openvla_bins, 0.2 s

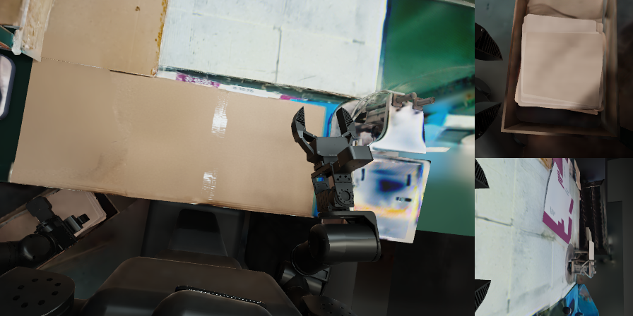R 199 -131 648, -6 -95 30, 99 -1 17, 94. L -581 240 968, -29 9 95, 76 -58 29, 50. Camera 808, 15 0 -99

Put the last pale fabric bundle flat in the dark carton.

done
